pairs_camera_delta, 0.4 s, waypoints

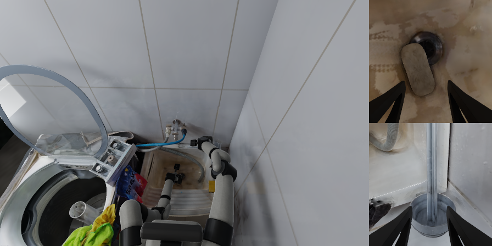R 166 166 1199, 23 35 91, 11 -94 33, 45. L -50 452 1391, 27 34 90, 94 10 -31, 54. Camera 1108, -1 -66 -75

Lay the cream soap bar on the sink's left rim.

R: position x=-3 y=-2 z=+0 rotation rx=+0.1 ry=+0.1 rz=+0.3 grip=+1 | L: position x=-6 y=+30 z=+30 rotation rx=+0.3 ry=-1.1 rz=+0.4 grip=-1
